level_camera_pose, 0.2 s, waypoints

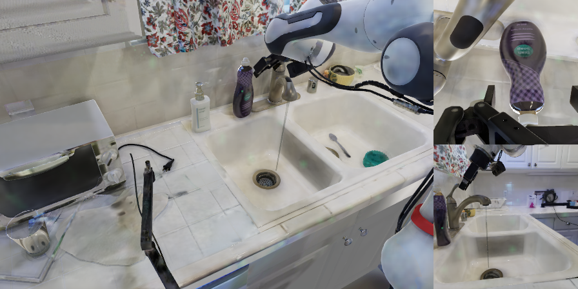R 168 524 1018, -34 82 46, -79 1 -61, 85. Camera 957, 0 64 77, 100 0 0
R542631505466582546421501439085

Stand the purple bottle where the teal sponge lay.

R540632508466582546420500440085
